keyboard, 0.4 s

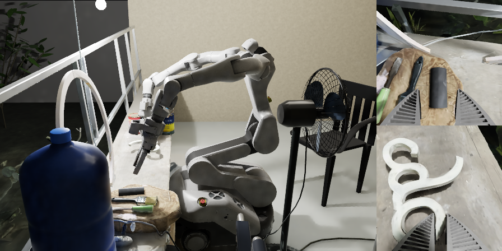R -290 812 2054, -8 88 -46, -99 0 17, 18. L -230 686 1340, -40 91 -6, -15 0 99, 65. Camera 877, 0 34 94, 100 0 0

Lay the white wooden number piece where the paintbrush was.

R> a4 f13 w22 x14 L> z2
